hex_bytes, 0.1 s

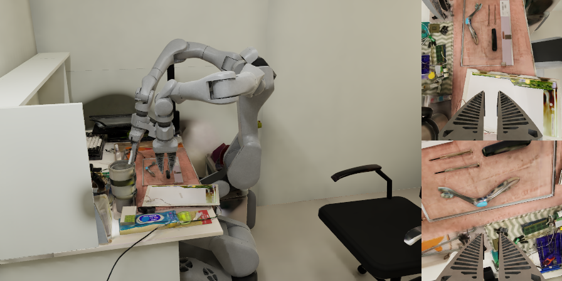R -388 741 1749, -24 97 -2, -4 -3 -100, 30. L -194 689 1514, -4 97 26, 99 0 14, 27. Base. Camera 805, 0 34 94, 100 0 0

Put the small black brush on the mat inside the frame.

7A17DC8117C07F1720BC6800800800800800800C52800800800
